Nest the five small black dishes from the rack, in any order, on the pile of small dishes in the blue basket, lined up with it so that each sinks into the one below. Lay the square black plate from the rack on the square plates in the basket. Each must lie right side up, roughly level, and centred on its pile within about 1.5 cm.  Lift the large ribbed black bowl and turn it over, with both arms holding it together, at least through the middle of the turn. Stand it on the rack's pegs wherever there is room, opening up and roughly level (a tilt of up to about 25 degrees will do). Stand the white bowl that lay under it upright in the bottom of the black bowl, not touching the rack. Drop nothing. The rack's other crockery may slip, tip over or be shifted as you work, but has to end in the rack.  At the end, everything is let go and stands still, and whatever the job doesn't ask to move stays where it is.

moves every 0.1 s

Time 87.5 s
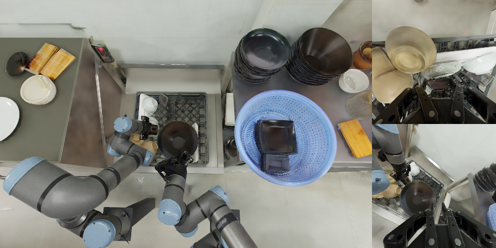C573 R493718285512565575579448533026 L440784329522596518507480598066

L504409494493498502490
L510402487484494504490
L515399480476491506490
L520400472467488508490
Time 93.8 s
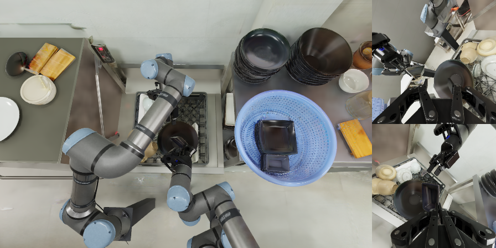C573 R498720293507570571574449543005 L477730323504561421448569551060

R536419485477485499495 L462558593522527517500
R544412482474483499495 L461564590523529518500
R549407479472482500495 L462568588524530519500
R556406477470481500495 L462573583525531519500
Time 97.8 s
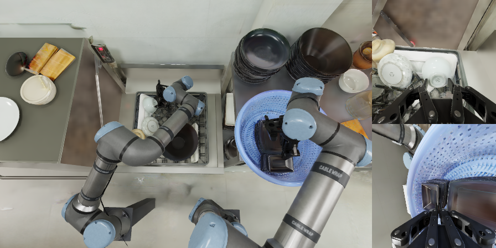C573 R595689274511584447504553585004 L444790375432572491488501599060

R499499497500500500513 L497503500500500500460
R499498496501500500513 L498502500
R499498497 L499501500500500500460
R499498497 L501498499500500500460
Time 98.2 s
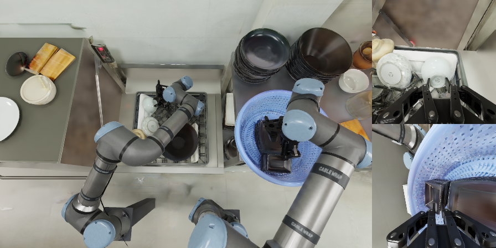C573 R595689273511584447504553585018 L444790375432573492488500599046

R499499498 L501498499500500500460
L501499499500500500460
hold
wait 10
R500492504 L502491500
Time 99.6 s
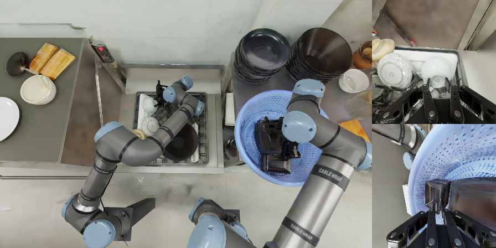C573 R594689272511585448504552585018 L444790375432573492488500599045

R499484508 L504483499
R498464511 L506464495
R496446513 L508447492
R471442510495506503514 L509432487501501499490
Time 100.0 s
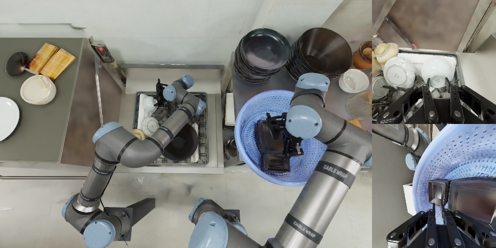C573 R594682275510584447504552585018 L445783374432572492488501599045

R447444507490512506514 L509422483501501498490
R421456504486519510514 L508418474504504492490
R403467502482524512514 L507417466507507487490
R392476503480527513500 L507420454511512478490
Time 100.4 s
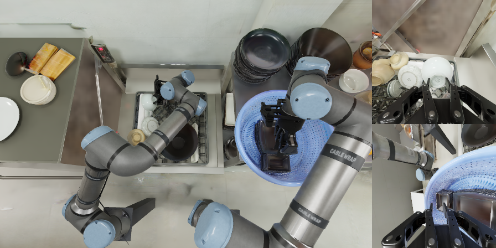C573 R578671276497579439511561578031 L447764368435576496491498600045

R387481506479528514500 L507423445515516471490
R385485511478529514500 L506427437518519466490
R384486516478529514500 L506429431520522462490
R384488521478530514500 L506431428521523460490
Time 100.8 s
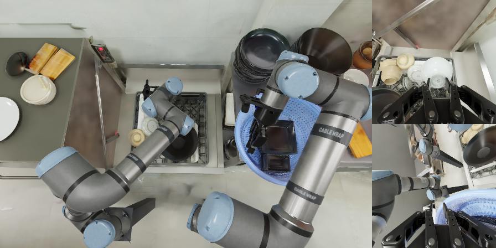C573 R550667278472566430519575563031 L449745355459590515503485599045

R384489525478530514500 L507431427522524459490
R385490529478530514500 L509430426523524458490
R386491531478529514500 L510430426523524458490
R387491534478529514500 L512429426523524458490
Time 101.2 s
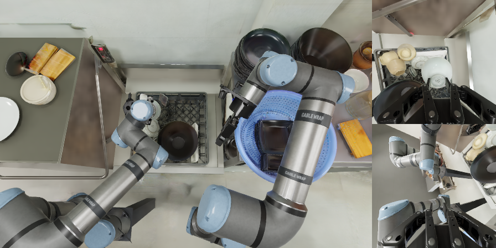C573 R523665284448548430523588543031 L451728337496593537513464592045

R387492536478529514500 L514428426523524458490
R393493535479528513500 L515427426523524458490
R399494534480527512500 L515427426523524458490
R417495529484522510500 L516426426523524458490
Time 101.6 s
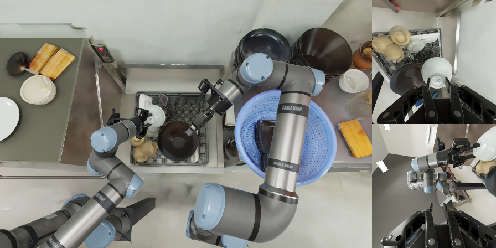C573 R499663291430531436520595524031 L455713322531581549514445582045

R434497523487517508500 L517425426523524458490
R456498516491511506500 L517425425523523458490
R474499509494507503500 L518424425523523458490
R486500505497504502500 L517427427523523459490
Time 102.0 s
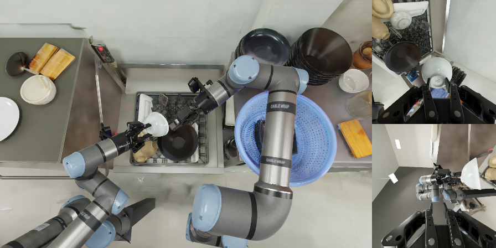C573 R484662296419520444517598512031 L460693302569549552503425566045

R493500502 L516429429522522460490
R497500501 L513441440518519467490
L510453450515515474490
L506470466510510483490
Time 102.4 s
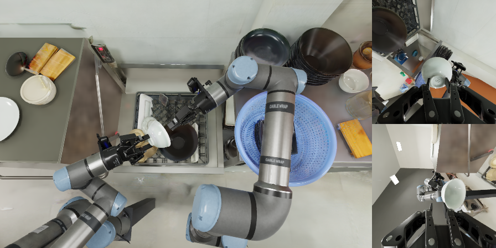C573 R483662297419519445516598510031 L464677288587518545490416554045

L503483479506506490490
L501491489503503495490
L501496495501502497490
L500499498
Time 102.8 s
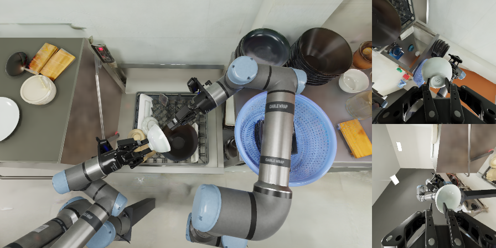C573 R483662297418519445516598510031 L465674284590511542486415551045

hold
hold
hold
hold
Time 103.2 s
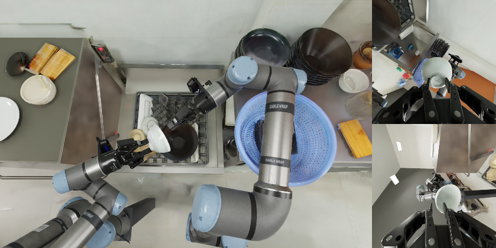C573 R483662297419519445516598510031 L465674284590510542486415551045

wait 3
R495501497
R489502493
R481504487500500499500
R473506482501500498500
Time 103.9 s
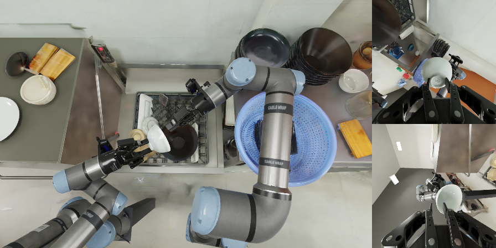C573 R481662295419519445516598511031 L464674284590510542486415551045

R473506481
R474506482
R480505486
R486504490
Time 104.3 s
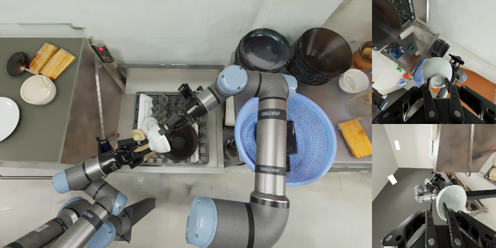C573 R475664291419521445518598511031 L465674284590510542486415551045

R490503493500500500468
R493502496499500500468
R495501497499500500468
R497501498
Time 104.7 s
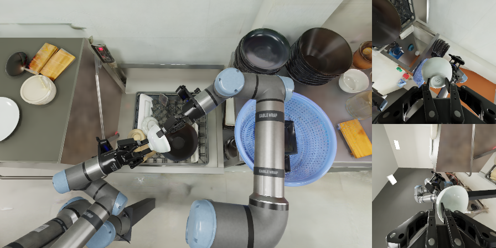C573 R473664290419521445518598511012 L465674284590510542486415551045

R498501499500500500481
R499500500500500500495
R499500500500500500495
R499500500500500500495 L500500500500500500516
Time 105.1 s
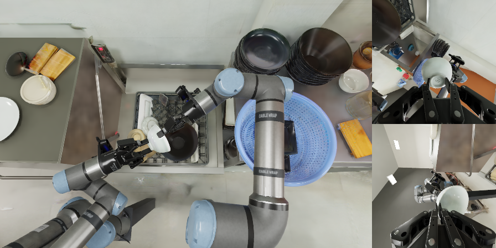C573 R473664290419521445518598511005 L464674284590510542486415551045

L500500499500500500516
L493499497500500500516
L486498494500500500516
L470494492500500500516
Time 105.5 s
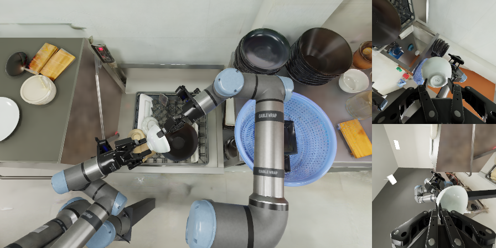C573 R473664290419521445518598511005 L464674283590510542486415551059

L456491491
L445487495
L439482499
R500506499503499497495 L445482502
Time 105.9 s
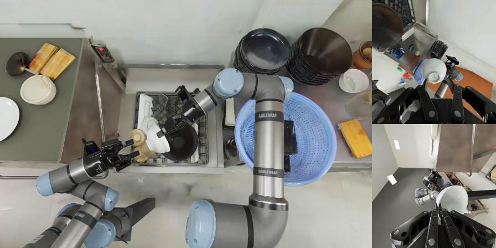C573 R473664290419521445518598511005 L453672282590510542486415551061

R500511498506498494495 L452484503
R501524496514495487495 L467489503
R501535494522493481495 L479493502
R502549493530490473495 L488497501
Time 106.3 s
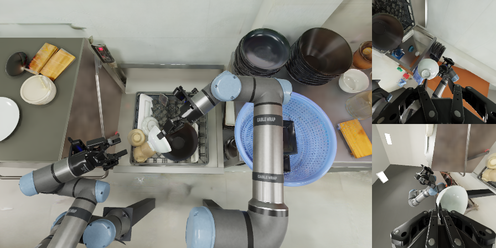C573 R473668289422530445524595519005 L443668282590510542486415551061

R502560493536489468495 L494499501
R503570495540488465495 L498500501
R504577498543488463495
R506587501545487462495 L502501501
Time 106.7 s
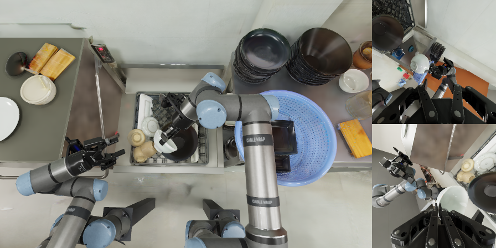C573 R473685287444569455545572553005 L441667282590510542486415551061

R507594504545487462495 L502501500
R508601508544487463495 L502501500
R509605511543488464495
R510607514540489467495
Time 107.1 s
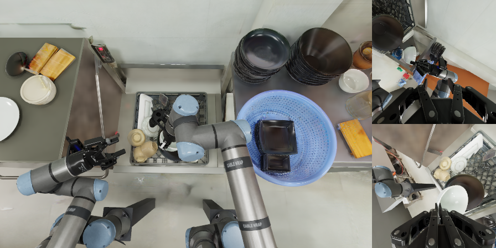C573 R475710288474595480554531578005 L441667283590510542486415551061

R510609515538490469495
R511608517534491472495
R511608517530491475495
R511602517526493478495
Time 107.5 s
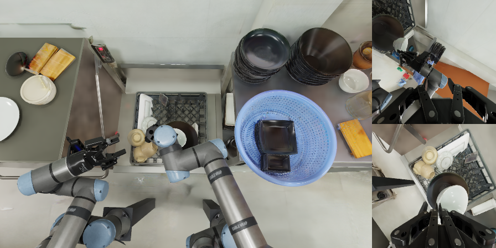C573 R477733292496600506551497586005 L441668282590510542486415551061

R511597517522493481495
R509579513517495485495
R508563511513496488495
R506542506509498492495
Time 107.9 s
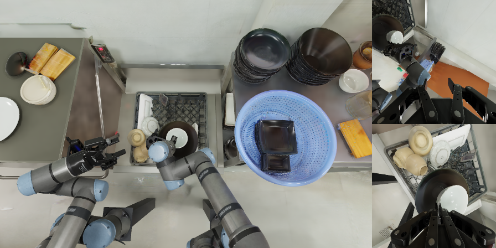C573 R479756296510596524543474586005 L441668282590510542486415551061

R504526503505499495495
R503515501503499497495
R502508500
R501504500
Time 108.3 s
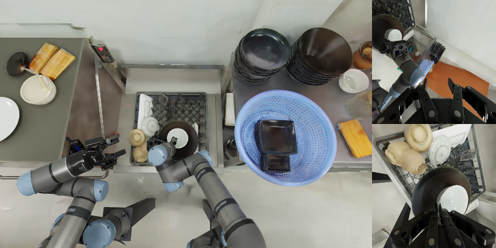C573 R480760297513595528542469585005 L441668282590510542486415551061

R501503500
R501502500
hold
hold
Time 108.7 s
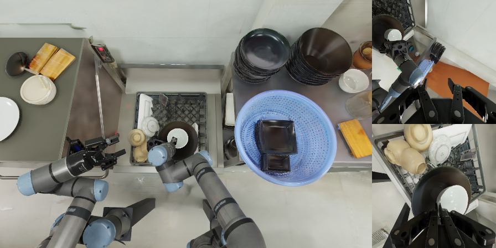C573 R480761297514595528541469586005 L441668282590510542486415551061

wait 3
R500509500
R500518500
R501533500501501501495
R501544500
R501544500
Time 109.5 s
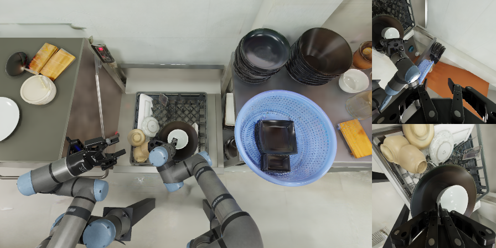C573 R480768297513595528542469585005 L441668282590510542486415551061

R501540499
R500528499
R500518499
R500509501501500500517
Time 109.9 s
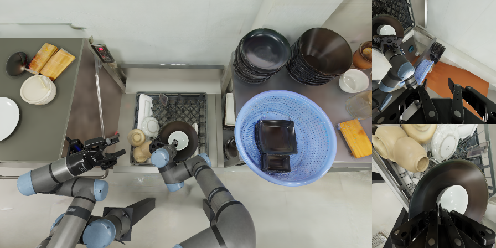C573 R480775297513595529542468585005 L441668282590510542486415551061

R501504501501500500517
R501502501501500500517
R501501501500500500517
R500501501500500500508
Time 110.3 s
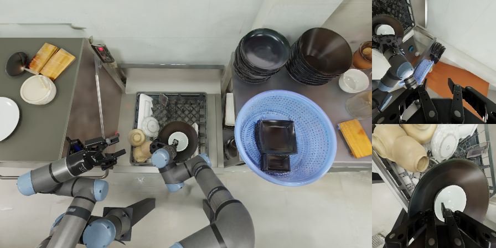C573 R480776297513595529542468585022 L441668282590510542486415551061

R500500501
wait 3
R499492498
R498485496
R498465491
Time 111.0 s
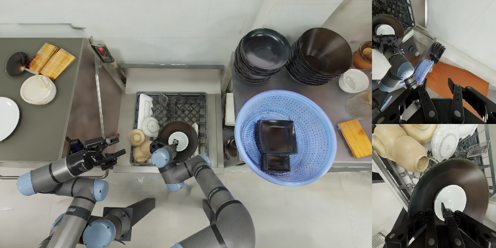C573 R480775297513595529542468585022 L441668282590510542486415551061

R497448487
R501428485
R506413484
R509408485
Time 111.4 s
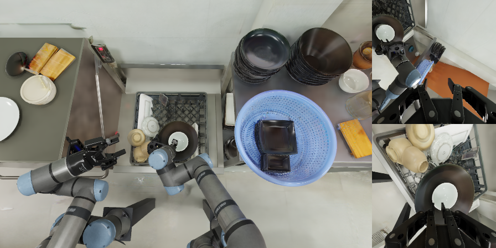C573 R480760294513595529542468585022 L441668282590510542486415551061

R512407486
R512422488
R510436490
R507457493
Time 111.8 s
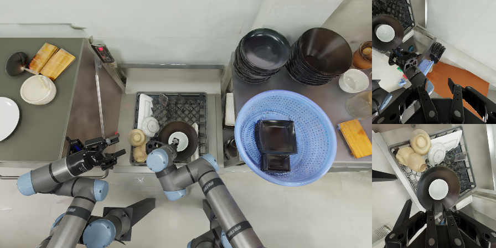C573 R483740291513595529542468585022 L441668282590510542486415551061

R504474495
R502486497
R501493499
R501496499
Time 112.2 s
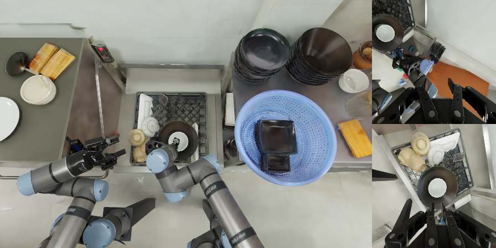C573 R484736290513595529542468585022 L441668282590510542486415551061

R500497500
hold
hold
hold
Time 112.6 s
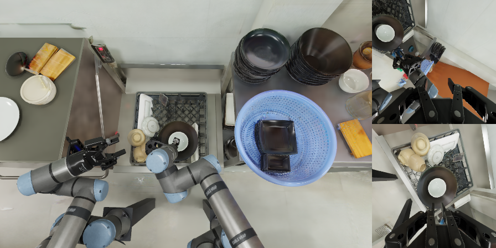C573 R484735290513595529542468585022 L441668282590510542486415551061

hold
hold
hold
hold
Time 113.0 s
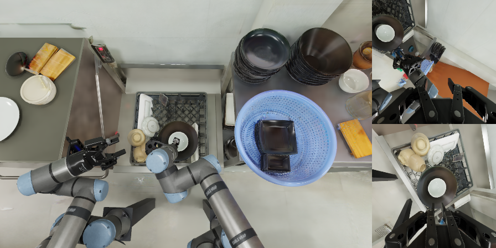C573 R484735290513595529542468585022 L441668282590510542486415551061

hold
hold
hold
hold
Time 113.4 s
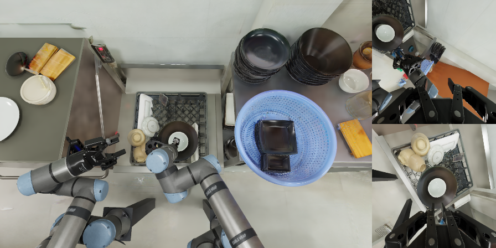C573 R484735290513595529542468585022 L441668282590510542486415551061

hold
hold
hold
hold
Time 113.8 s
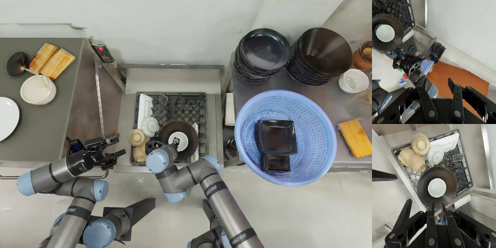C573 R484735290513595529542468585022 L441668282590510542486415551061

done
